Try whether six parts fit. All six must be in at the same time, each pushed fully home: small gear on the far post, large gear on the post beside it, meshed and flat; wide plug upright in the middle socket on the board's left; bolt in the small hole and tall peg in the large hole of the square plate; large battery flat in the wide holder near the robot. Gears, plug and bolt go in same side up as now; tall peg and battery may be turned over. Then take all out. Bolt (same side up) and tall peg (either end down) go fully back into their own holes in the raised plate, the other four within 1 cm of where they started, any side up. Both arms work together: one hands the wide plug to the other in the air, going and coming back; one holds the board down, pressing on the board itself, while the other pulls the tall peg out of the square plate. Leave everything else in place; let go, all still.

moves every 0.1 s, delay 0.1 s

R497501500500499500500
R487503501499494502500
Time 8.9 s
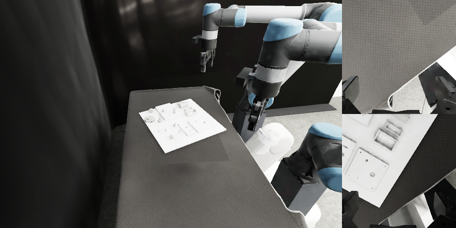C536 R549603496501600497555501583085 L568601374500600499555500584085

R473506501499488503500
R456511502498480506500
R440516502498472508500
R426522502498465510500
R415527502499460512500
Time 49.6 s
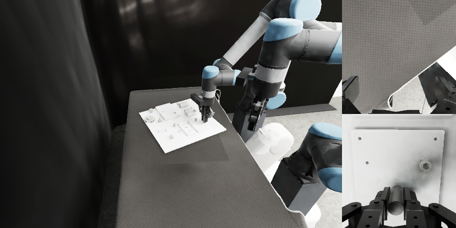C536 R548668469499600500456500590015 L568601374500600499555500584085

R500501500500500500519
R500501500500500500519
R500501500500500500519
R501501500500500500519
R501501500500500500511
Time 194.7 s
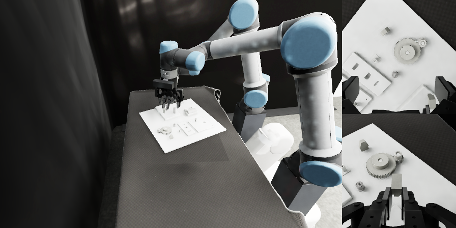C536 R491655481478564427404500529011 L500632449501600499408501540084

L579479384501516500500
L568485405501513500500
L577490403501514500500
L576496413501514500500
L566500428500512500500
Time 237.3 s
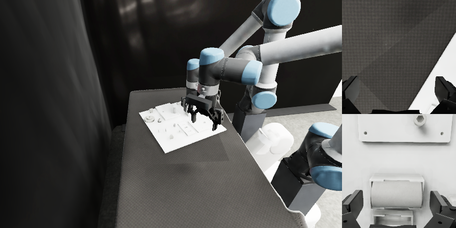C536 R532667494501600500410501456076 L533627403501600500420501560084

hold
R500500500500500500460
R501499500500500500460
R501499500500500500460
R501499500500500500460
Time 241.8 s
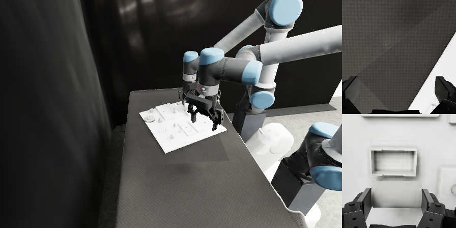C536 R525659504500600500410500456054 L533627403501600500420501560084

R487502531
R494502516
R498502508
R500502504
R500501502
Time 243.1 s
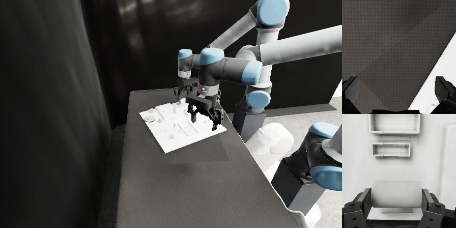C536 R521660515501600500410501456054 L533627403501600500420501560084

R501517499
R501518499
R501514499
R501511499
R501509499
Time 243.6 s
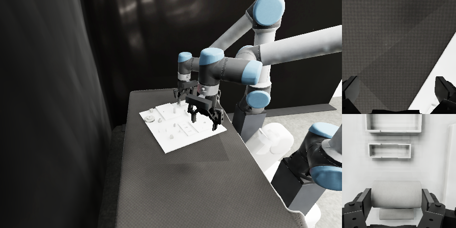C536 R521665515501600500410501456054 L533627403501600500420501560084

R501508499
R502507499
R502505499
R502504499
R501503499
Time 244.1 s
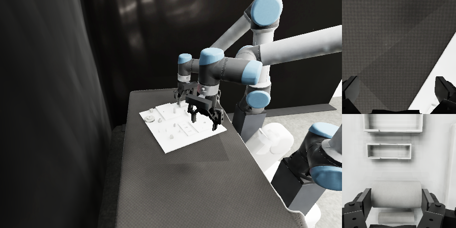C536 R521667515501600500410501456054 L533627403501600500420501560084

R501502499
R501502499500501500522
R501501499500501500522
R501501499500501500522
R501500499500500500522
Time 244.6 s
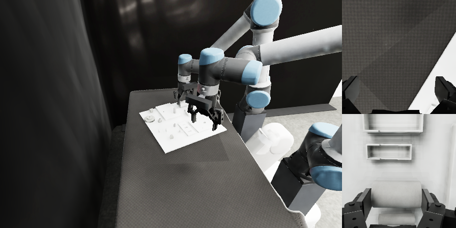C536 R521667514501600500410501456056 L533627403501600500420501560084

R500500499500500500518
hold
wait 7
R500496501
R500493501
R500490501
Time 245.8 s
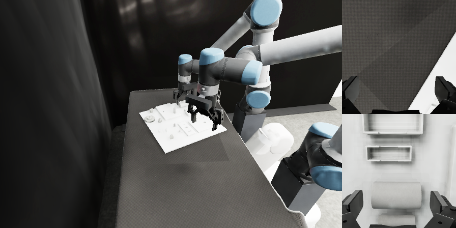C536 R521667514501600500410501456076 L533627403501600500420501560084

R500487501
R500487501500508501460
R499487501500517501460
R499488501500524501460
R499488501500530501490
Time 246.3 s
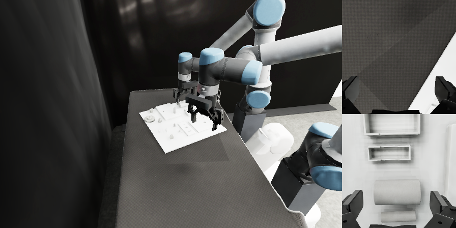C536 R521664514501600500408501461069 L533627403501600500420501560084

R499488501500532500467
R499488501500534500481
R499488500500534500493
R500489500500535500494
R500491500500526501500
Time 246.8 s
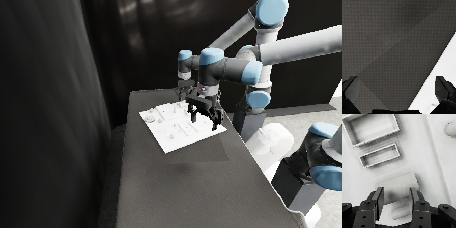C536 R521661514501600500400501493030 L533627403501600500420501560084

R500493500500518501500
R499495501500510501500
R499497501500505501500
R500498501
hold
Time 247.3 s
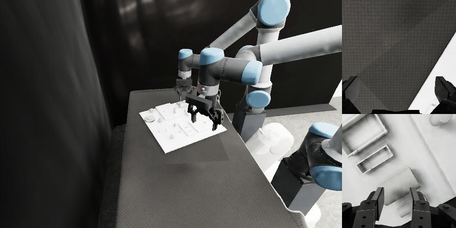C536 R521660514501600500401501511030 L533627403501600500420501560084

hold
hold
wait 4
R500501498500501499500
R501501495500503499500
R501501489500506499500
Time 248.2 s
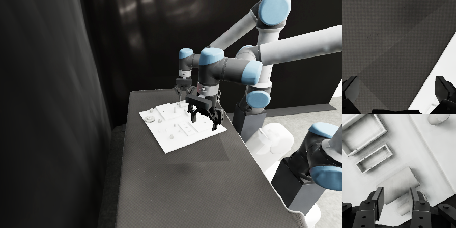C536 R521659514500600500401500513030 L533627403501600500420501560084

R502502483500510499500
R504502476500515500500
R506503469500519500500
R508503463500523500500
R510504458500526500500
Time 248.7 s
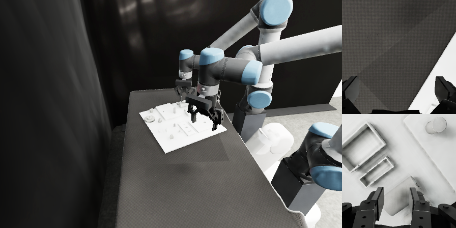C536 R522660508500600500404500526030 L533627403501600500420501560084

R512504454500529500500
R514504452500531500500
R516504450500532500500
R518504450500533500500
R519504450500533500500
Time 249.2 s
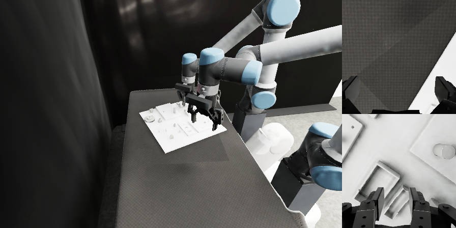C536 R525661496500600500414500552030 L533627403501600500420501560084

R520504452500532500500
R521504454500531500500
R521504457500530500500
R520503461500527500500
R519503465500525500500
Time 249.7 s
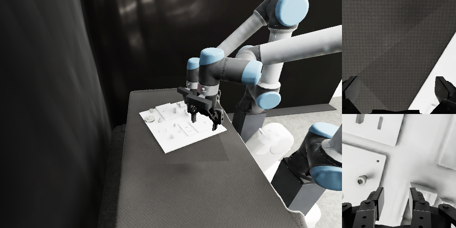C536 R531662482500600500436500577030 L533627403501600500420501560084

R517502470500521500500
R514502476500517500500
R511501482500512500500
R507501488500508500500
R504501493500505500500
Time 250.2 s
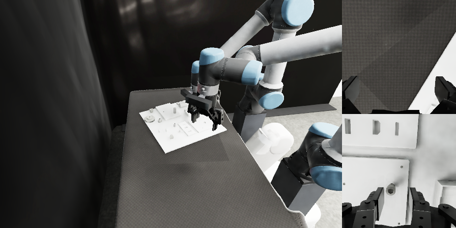C536 R536663473500600500454500589030 L533627403501600500420501560084

R502500496
R501500498
hold
hold
hold
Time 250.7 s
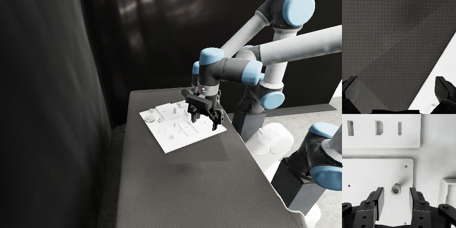C536 R536663472500600500457500590030 L533627403501600500420501560084

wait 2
R500502500
R500504500
R500506500
R500507500
R500507500
R500507500
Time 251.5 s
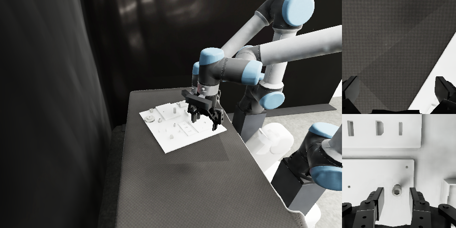C536 R536664472500600500457500590030 L533627403501600500420501560084

R500507500
R500507500
R500507500
R500506500
R500506500
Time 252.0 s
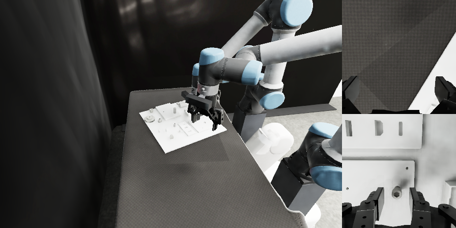C536 R536665472500600500457500590030 L533627403501600500420501560084

R500506500
R501506500
R501506500
R501505500
R500505500
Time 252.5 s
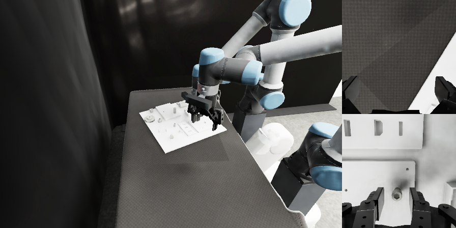C536 R536666472500600500456500590030 L533627403501600500420501560084

R500504500
R500504500
R500503500500500499470
R500502500500500499470
R500502500500500499470
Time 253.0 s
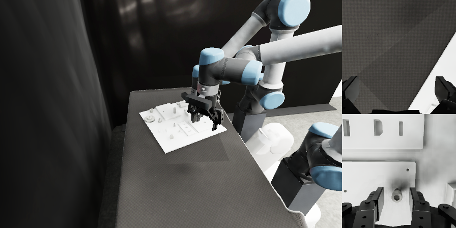C536 R536667472500600500456500590030 L533627403501600500420501560084

hold
R500501500500500500484
R500501500500500500488
R500501500500500500488
R500501500500500500488
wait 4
R500502500
R500503500
R500503500
R500503500
R501503500
R501503500
R501502500
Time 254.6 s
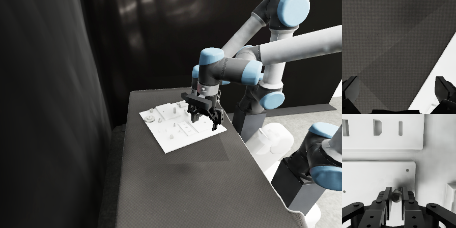C536 R536668472500600500456500590012 L533627403501600500420501560084

R501502500
R501503500
R501502500
R501502500
R501502500
R501502500
R501502500
R501502500
R500502500
R500501500
R499500500
hold
R499499500
R498498500
R498497500
R498496500
R498495500
R498494500
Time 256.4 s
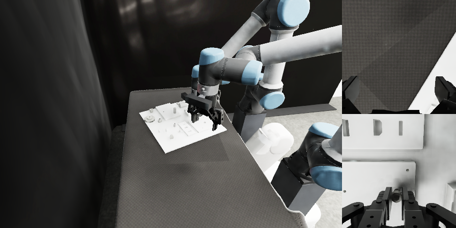C536 R536667472501600500456500590012 L533627403501600500420501560084

R498493500
R498492500
R498492500
R498492500
R498488500
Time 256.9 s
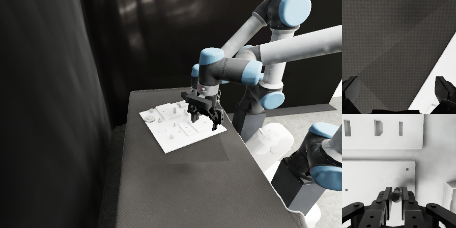C536 R536666472501600500456500590012 L533627403501600500420501560084

R498483500
R498483500
R498480500
R499478500
R499480500
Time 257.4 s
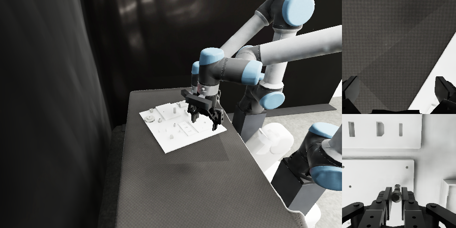C536 R536662472501600500456500590012 L533627403501600500420501560084

R499478500
R498477500
R498479500
R498478500
R499477500
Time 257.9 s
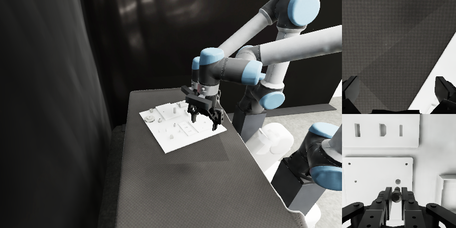C536 R536656472501600500456500590012 L533627403501600500420501560084

R499480500
R499478500
R499477500
R498480500
R498478500
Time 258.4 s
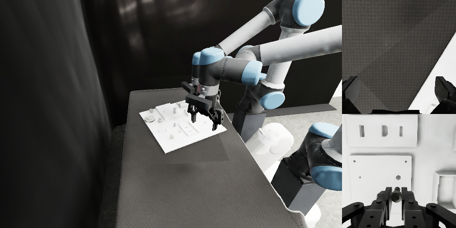C536 R536651472501600500456500590012 L533627403501600500420501560084

R498477500
R499479500
R499478500
R499477500
R499480500
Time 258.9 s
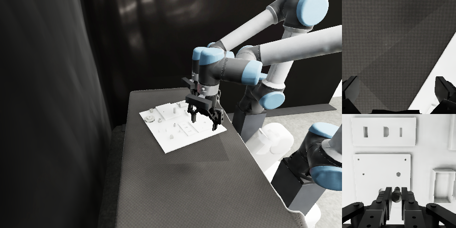C536 R536645472501600500456500590012 L533627403501600500420501560084

R499484500
R499489500
R499493500
R499495500
R499497500
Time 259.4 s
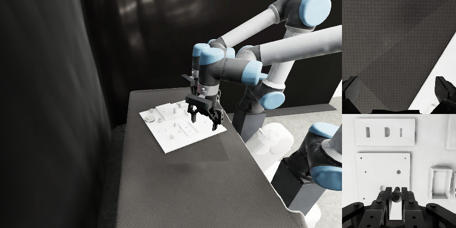C536 R536641472501600500456500590012 L533627403501600500420501560084

R499497500
hold
hold
hold
hold
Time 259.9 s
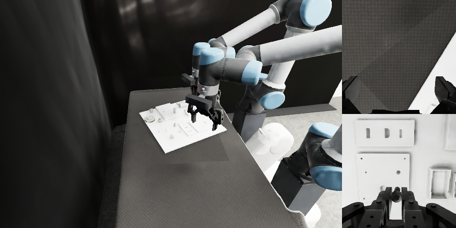C536 R535640472500600500456500590012 L533627403501600500420501560084

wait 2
R489503503
R459509513
R421520529
R384536548
R399533543
R388547555
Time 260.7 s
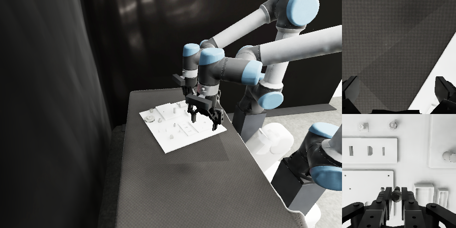C536 R520644477500600500456500590012 L533627403501600500420501560084

R394554560
R419545549
R435541543
R459528529
R476518518
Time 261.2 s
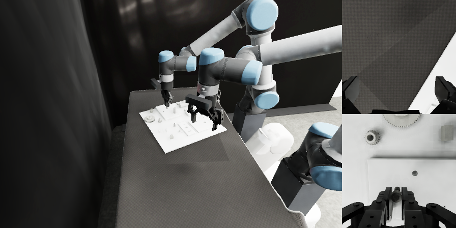C536 R492656492500600500456500590012 L533627403501600500420501560084

R487511510
R494507506
R497504503
R498503502
R499502502
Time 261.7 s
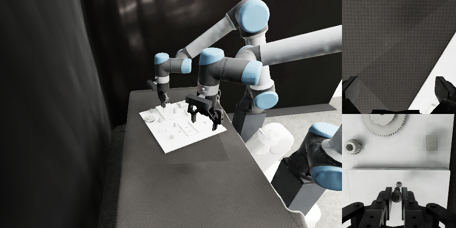C536 R488659495500600500456500590012 L533627403501600500420501560084

hold
hold
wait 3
R501501499500500501490
R501502499
R501504499499500502490
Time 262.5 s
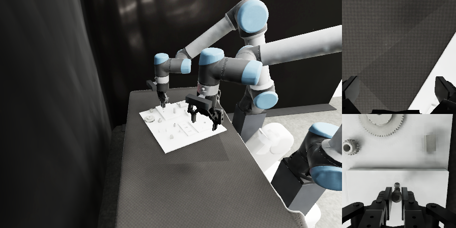C536 R488660496500600500456500590012 L533627403501600500420501560084

R502504499
R502504500
R502504500499500502490
R502504500
R502504500
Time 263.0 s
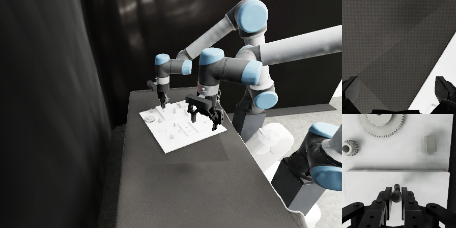C536 R488661496498600499456500590012 L533627403501600500420501560084

R502504500
R502504499
R502504499
R502504499
R502505499
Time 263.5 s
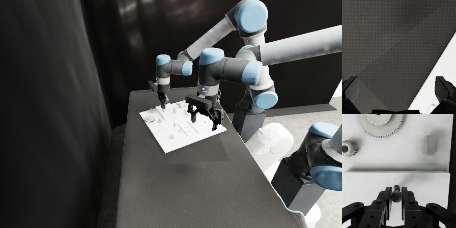C536 R488662496497600499456500590012 L533627403501600500420501560084

R502505499
R502505499
R502504499
R502503499
R502503499
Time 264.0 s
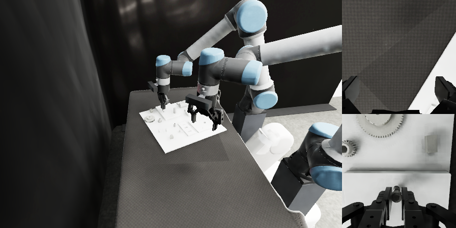C536 R488663496497600499456500590012 L533627403501600500420501560084

R502502499
R502502499
R502501500
R501501500
hold
hold
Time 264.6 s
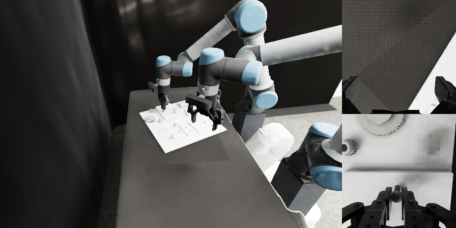C536 R488664496497600499456500590012 L533627403501600500420501560084

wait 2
R500501500
hold
R500502500
R500502500
R500503500
R500503500
R500503500
R501503500
R501503500
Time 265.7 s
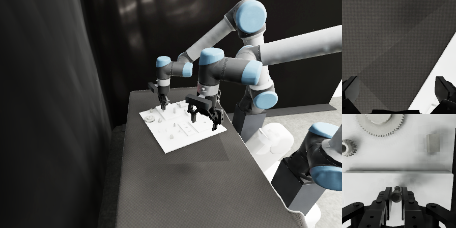C536 R488664496497600499456500590012 L533627403501600500420501560084

R501502500
R501502500
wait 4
R501502500
R501503500
R501505500
R501505500
R501506500
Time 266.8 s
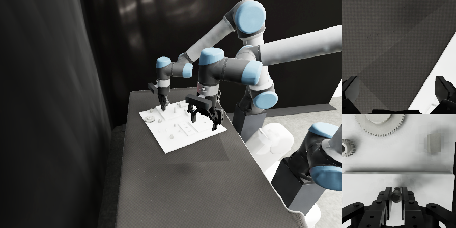C536 R488665496497600499456500590012 L533627403501600500420501560084

R500506500
R500506500
R501505500
R501505500
R501504500
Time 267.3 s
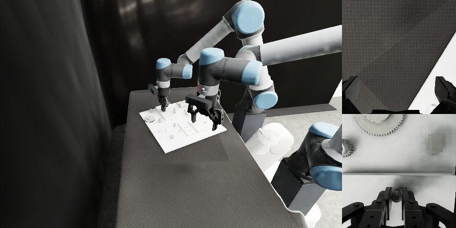C536 R488667496497600499456500590012 L533627403501600500420501560084

R501503500
R501502500
R501502500500500500518
R501502500500500500518
R501502500500500500518
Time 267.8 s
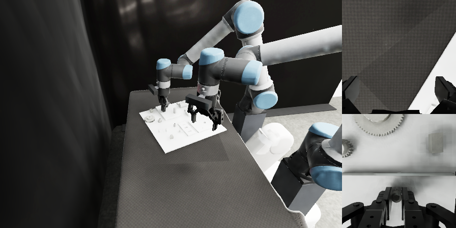C536 R488667496497600499456500590012 L533627403501600500420501560084

R501502500500500500518
R500501500500500500511
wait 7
R499496500
R499492500
R499489500
R500487500
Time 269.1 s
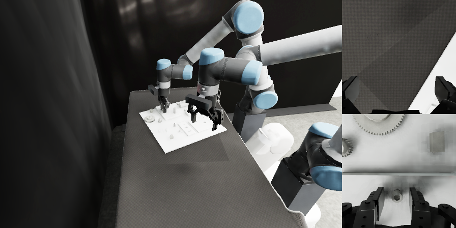C536 R488667496497600499456500590030 L533627403501600500420501560084

R500482500500500500540
R500479500500500501540
R500482500500500501540
R500486500500500501540
R500490500500500500540
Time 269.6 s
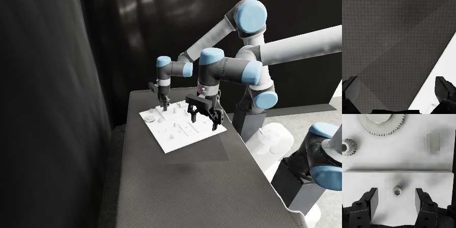C536 R488664496497600499456500590050 L533627403501600500420501560084

R500494500500500500528
R500496500500500500515
R500498500500500500515
hold
hold
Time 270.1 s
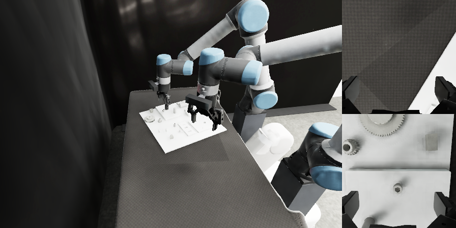C536 R488661496497600499456500590085 L533627403501600500420501560084

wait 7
R500491500498500502500
R502464501496500506500
R506429502493500512500
R512400501491500517500
R518388500490500519500
R519401499492500517500
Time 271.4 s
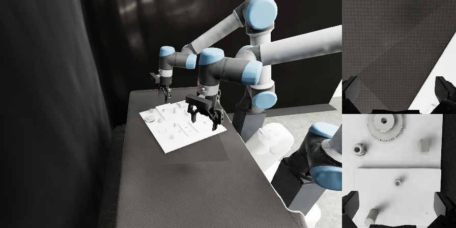C536 R489648496488599494457500590085 L533627403501600500420501560084

R516429499494500512500
R512456499496500508500
R508476499498500504500
R505488499
R504495499
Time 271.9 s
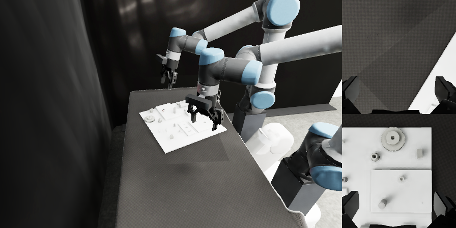C536 R492627496476596488457500590085 L533627403501600500420501560084

R503498499
R503499500
hold
hold
hold
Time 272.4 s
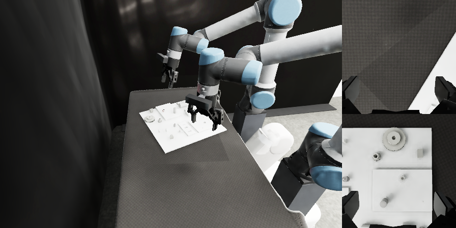C536 R493626496476596488457500590085 L533627403501600500420501560084

hold
hold
hold
hold
hold
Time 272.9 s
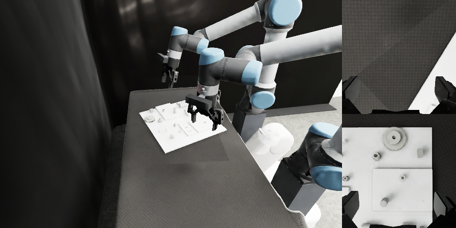C536 R493626496476596488457500590085 L533627403501600500420501560084

hold
hold
hold
hold
hold
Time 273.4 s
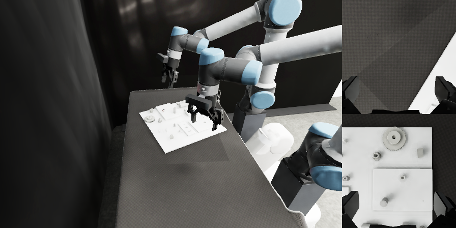C536 R493626496476596488457500590085 L533627403501600500420501560084

hold
hold
hold
hold
hold
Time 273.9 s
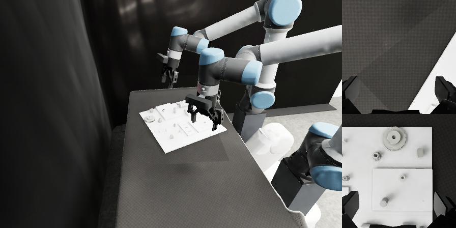C536 R493627496476596488457500590085 L533627403501600500420501560084

done
